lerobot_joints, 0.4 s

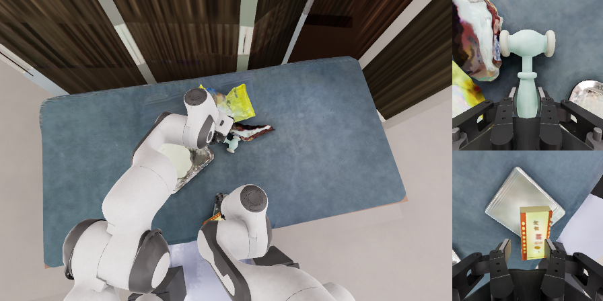R joints 23 -12 0 -166 34 151 17, 296 -91 97, -10 26 -96, -93 -36 0, 48. L joints -20 51 -12 -81 -2 130 56, 611 -131 26, -12 -15 -98, -79 61 0, 27. Camera 322 -104 1009, 22 -5 -97, -20 -98 0
{"right_j1.pos": 23.0, "right_j2.pos": -12.2, "right_j3.pos": 0.4, "right_j4.pos": -166.4, "right_j5.pos": 34.3, "right_j6.pos": 150.6, "right_j7.pos": 17.1, "right_grip.pos": 56, "left_j1.pos": -19.6, "left_j2.pos": 51.4, "left_j3.pos": -12.3, "left_j4.pos": -80.8, "left_j5.pos": -1.6, "left_j6.pos": 129.6, "left_j7.pos": 56.3, "left_grip.pos": 32}

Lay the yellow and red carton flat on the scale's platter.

{"right_j1.pos": 23.0, "right_j2.pos": -15.7, "right_j3.pos": 1.2, "right_j4.pos": -168.6, "right_j5.pos": 34.1, "right_j6.pos": 149.9, "right_j7.pos": 19.3, "right_grip.pos": 100, "left_j1.pos": -19.6, "left_j2.pos": 51.4, "left_j3.pos": -12.3, "left_j4.pos": -80.8, "left_j5.pos": -1.6, "left_j6.pos": 129.6, "left_j7.pos": 56.3, "left_grip.pos": 0}
